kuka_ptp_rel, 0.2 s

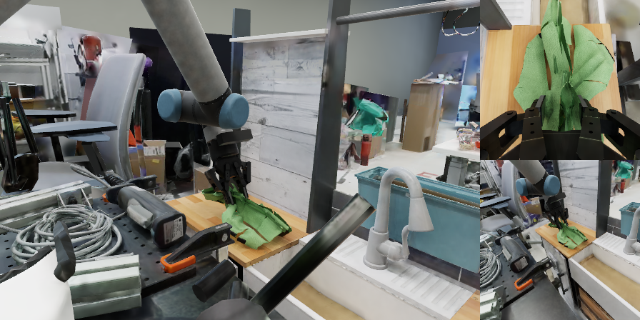R joints -164 -41 96 -139 -116 105, 584 193 176, 1 -45 -89, -100 -4 1, 36. Camera 138 -472 505, 55 79 -28, 82 -57 0

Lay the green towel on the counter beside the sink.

PTP_REL {A1 0.00, A2 0.60, A3 -0.11, A4 -0.50, A5 0.00, A6 0.00}
GRIP(0.2)
